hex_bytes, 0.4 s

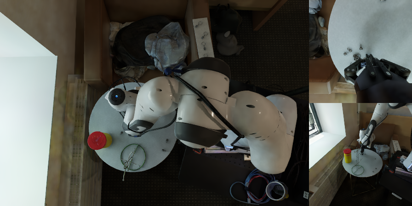R -147 1074 136, 0 100 -1, 12 -1 -99, 12. Camera 1011, 0 99 15, 100 0 0

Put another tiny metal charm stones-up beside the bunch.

801806809800800800FF2
